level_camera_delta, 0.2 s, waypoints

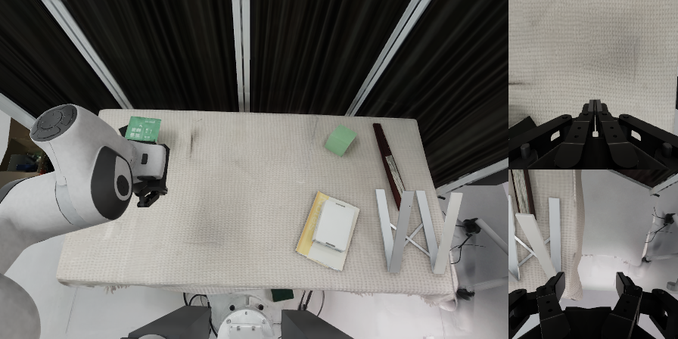R 683 615 131, -2 100 -1, 100 2 4, 60. L -221 658 198, 16 99 0, 0 0 -100, 1. Camera 863, 2 93 36, 100 -2 0

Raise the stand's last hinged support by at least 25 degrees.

R499495508500505499499 L500500500500500500499
